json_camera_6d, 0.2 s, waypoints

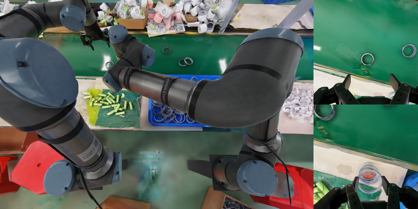R -150 -158 798, -1 36 93, 97 -23 10, 57. L -318 -325 772, -1 36 93, 97 -23 10, 88. Camera 756, 0 -37 -93
{"right": {"position": [-0.150, -0.158, 0.798], "rotation": [-0.253, -0.902, 0.349, 0.967, -0.233, 0.097], "gripper": 0.057}, "left": {"position": [-0.318, -0.325, 0.772], "rotation": [-0.252, -0.902, 0.351, 0.968, -0.232, 0.097], "gripper": 0.088}}

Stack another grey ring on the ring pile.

{"right": {"position": [-0.150, -0.158, 0.798], "rotation": [-0.253, -0.902, 0.349, 0.967, -0.234, 0.097], "gripper": 0.017}, "left": {"position": [-0.318, -0.319, 0.793], "rotation": [-0.252, -0.902, 0.349, 0.968, -0.233, 0.097], "gripper": 0.088}}
